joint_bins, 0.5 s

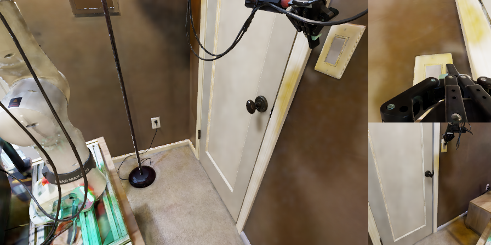R joints -11 -6 -11 -114 -3 142 0, 613 -244 1170, 50 -20 -84, 33 94 -2, 0. Camera 98 -499 1285, 40 70 -59, 86 -51 -1

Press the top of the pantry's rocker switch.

126 134 125 136 131 126 123 1
